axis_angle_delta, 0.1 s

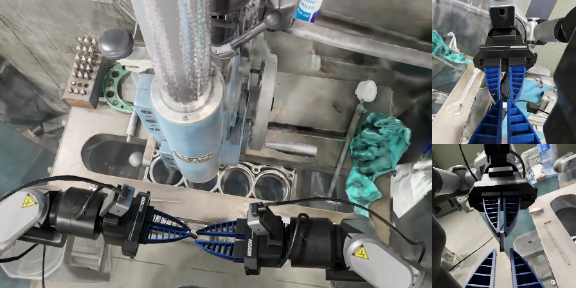R 206 22 154, -10 98 -20, 93 2 -38, 16. L 211 59 170, -2 -100 -9, -93 -1 37, 5. Camera 164 -10 878, 31 5 -95, 16 -99 0

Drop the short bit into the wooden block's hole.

right position: 0.0 0.0 0.0; gripper: 1.6
left position: 0.1 0.3 0.2; rotation: 0.73 0.68 0.07 0.4; gripper: 0.0
